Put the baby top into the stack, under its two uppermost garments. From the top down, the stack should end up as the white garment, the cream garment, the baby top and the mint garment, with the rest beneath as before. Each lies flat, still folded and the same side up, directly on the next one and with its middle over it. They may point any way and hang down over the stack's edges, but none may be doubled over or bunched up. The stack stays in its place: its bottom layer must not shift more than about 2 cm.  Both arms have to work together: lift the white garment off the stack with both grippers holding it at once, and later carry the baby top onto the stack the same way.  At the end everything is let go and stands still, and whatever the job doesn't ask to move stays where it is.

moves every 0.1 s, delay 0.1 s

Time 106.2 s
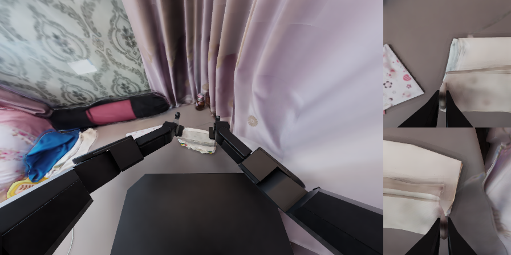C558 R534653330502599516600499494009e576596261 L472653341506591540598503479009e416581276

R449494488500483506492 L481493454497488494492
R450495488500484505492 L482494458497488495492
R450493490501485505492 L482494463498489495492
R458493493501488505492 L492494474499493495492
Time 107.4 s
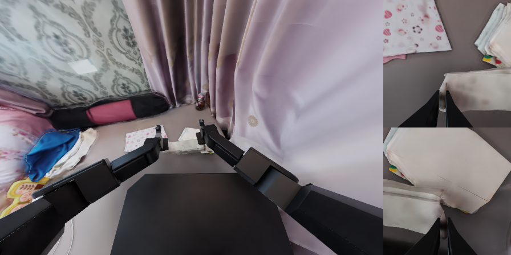C558 R515654324493599514597503522009e573596264 L452652318498594534600500507009e401583256

R487495499500498502492 L513496501501502497492
R487495499500498502492 L511497501501501497492
R487495500501498503492 L512498500501501497492
R487496499501498503492 L512498499
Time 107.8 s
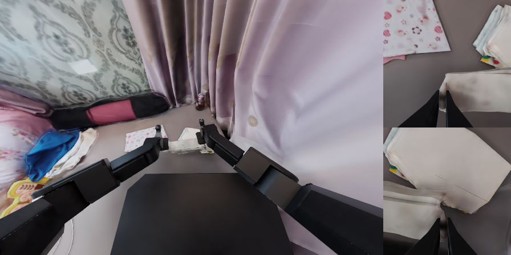C558 R515653324493599514597503523009e573596264 L453652318498594535600499507009e401583256

R487497497500498502492 L512498499
R487497497 L512498500
R487497498501498502492 L512498500
R487497498501498502492 L512498500 B498504504
R487497497500498502492 L512498499 B496509509
R487497497500498502492 L512498499 B493512514
R487496498501498502492 L512498500 B491516516
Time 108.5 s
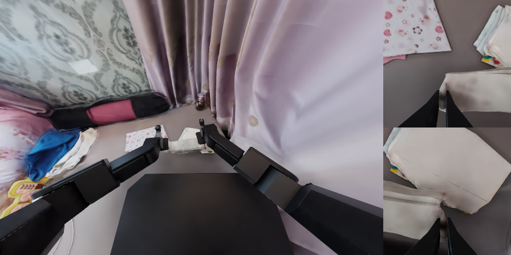C558 R515653324493599514597503523009e572596264 L452652318498594535600499507009e400583255

R487497498501498502492 L512498500 B489517517
R487497498501498502492 L512498500 B489517518
R487497498500498502492 L512498500 B488517517
R487497498500498502492 L512498499 B488517517
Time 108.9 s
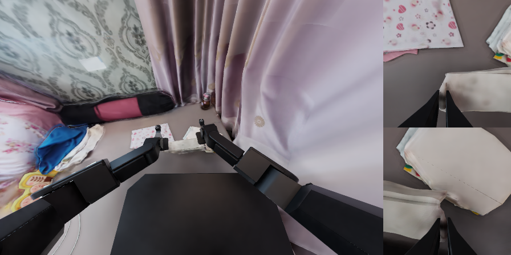C558 R515659320493599514597503523009e573602261 L452658313498594535600499508009e401589251

R487497498501498502492 L511498499 B488517517
R487497498501498502492 L511498500 B488517517
R487497498500498502492 L512498500 B489517517
R487497498500498502492 L511498500 B489517517
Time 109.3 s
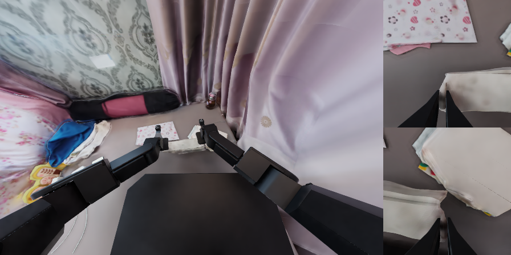C558 R516658323493599514597503524009e574600264 L453657316498594535600499508009e402588254

R487496498501498502492 L512498500 B489517517
R487497498501498502492 L511498500 B488517517
R487496498501498503492 L512498500 B488517517
R487497498500498502492 L511499499 B488517518
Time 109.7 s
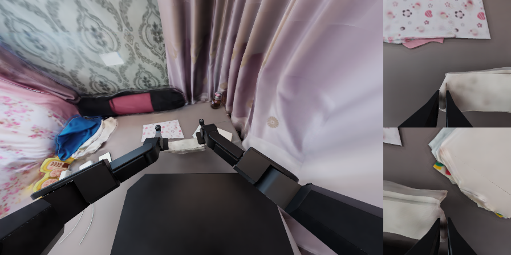C558 R516657321493599514597503524009e575600262 L454656313498594535600499509009e403587250

R488497498 L512498499 B488517518
R487497498501498502492 L511498500 B489516518
R487497498501498502492 L512498500 B489516517
R487497498501498502492 L511498500 B489517517
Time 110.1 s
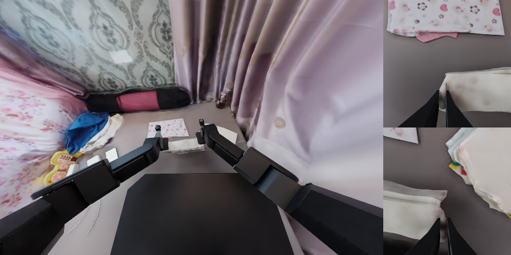C558 R515659322493599514597503524009e573601263 L452657314498594535600499508009e401588252

R488497498500498502492 L512498499 B489517517
R487497498500498502492 L512498499 B488517517
R487497499501498502492 L512498500 B491513512
R487497498501498502492 L512498500 B494509507
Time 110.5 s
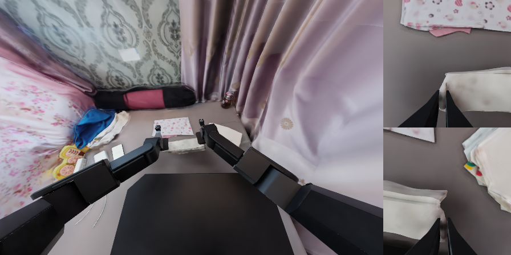C558 R516659321493599514597503523009e574602262 L453658314498594535600499508009e402589252

R488497498500498502492 L511499499 B496505503
R488497498500498502492 L512498499
R488497499501498502492 L512498500
R488496499501498502492 L512498500
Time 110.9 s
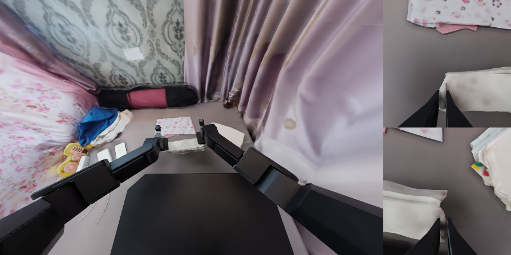C559 R515657320493599514597503523009e573600260 L453656313498594535600499507009e401587251

R488497498500498502492 L512499499
R490499497504499503492 L511501498503502498492
R492502495507499504492 L509503496505502498492
R496504491507499504492 L509506493505502498492
R500508487506500503492 L509507491505503498492
R502507490507500503492 L509506493505503499492
